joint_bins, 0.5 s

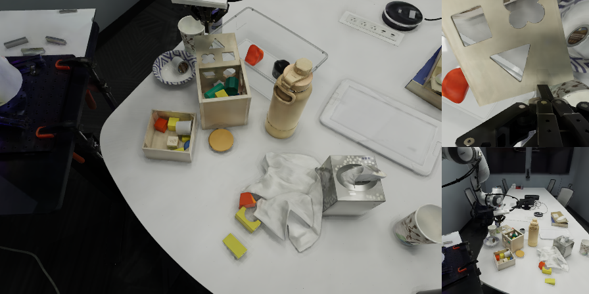R joints 4 36 17 -120 -22 154 -40, 533 220 161, 1 2 -100, -97 24 -1, 0. Camera 538 -476 745, 2 45 -89, 100 -5 0

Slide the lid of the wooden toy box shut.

132 136 130 133 116 128 114 0
